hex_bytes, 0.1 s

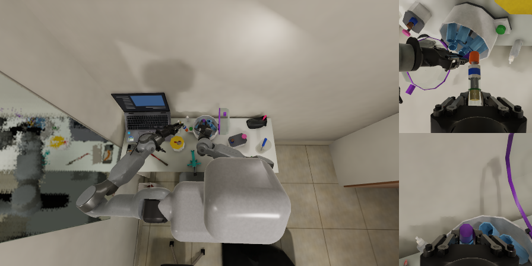R 10 1163 546, -2 56 83, 94 29 -17, 24. L -143 1040 466, 63 43 64, -77 42 47, 24. Camera 1296, -2 93 36, 100 2 0

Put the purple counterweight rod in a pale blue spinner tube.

802808801800800800935800800800800800800FFF
